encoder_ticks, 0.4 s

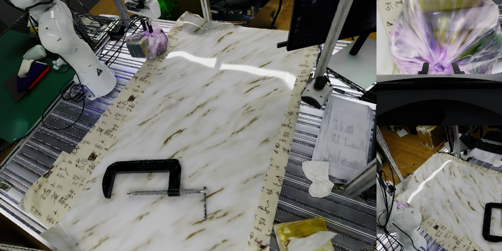R joints 45 -6 29 -159 3 145 37, 329 -106 104, -14 2 -99, 17 99 0, 31. Camera -424 -864 772, 40 39 -83, 44 -88 -20
2559,1975,2383,235,2077,3699,2465,31

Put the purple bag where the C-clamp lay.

2560,1966,2383,230,2080,3696,2462,33
